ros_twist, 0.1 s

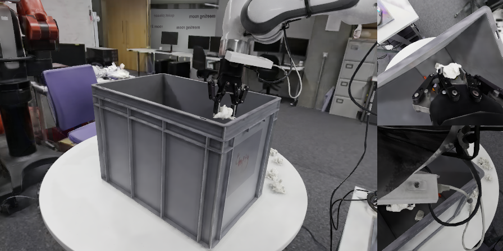R 549 225 401, -10 24 -97, 56 82 15, 50. Camera 185 886 649, 56 -74 -37, -78 -62 5

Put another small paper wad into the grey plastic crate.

twist: {linear: {x: 0.051, y: 0.010, z: -0.136}, angular: {x: 0.09, y: 0.08, z: 0.00}}
gripper: {position: 0.011}
